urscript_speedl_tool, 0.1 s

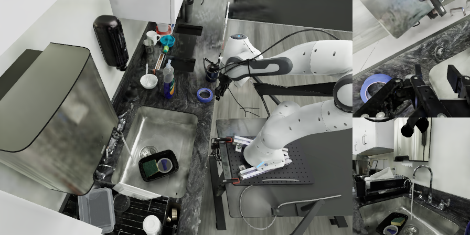R 240 879 734, -8 99 -13, -61 -15 -78, 41. Camera 1081, 0 83 56, 100 0 0

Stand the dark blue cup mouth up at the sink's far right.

speedl(in_tool([0.010, -0.110, -0.071, -0.03, 0.04, 0.29]), a=5)
rq_move(134)
